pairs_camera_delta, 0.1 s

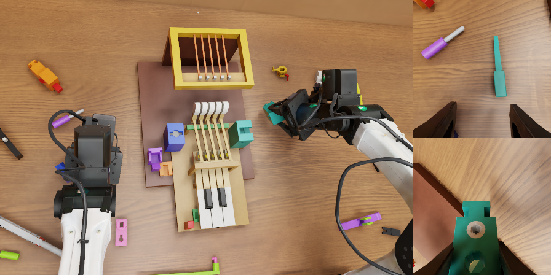R 168 -59 886, -57 -10 81, 43 81 41, 35. L -236 30 771, -27 -29 92, 94 11 31, 46. Camera 860, 23 -28 -93

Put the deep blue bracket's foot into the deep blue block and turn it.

R: position x=+25 y=-11 z=+8 rotation rx=+18.9 ry=+11.1 rz=-11.0 grip=-35 | L: position x=-13 y=-14 z=-42 rotation rx=-13.7 ry=-5.2 rz=+15.3 grip=+1
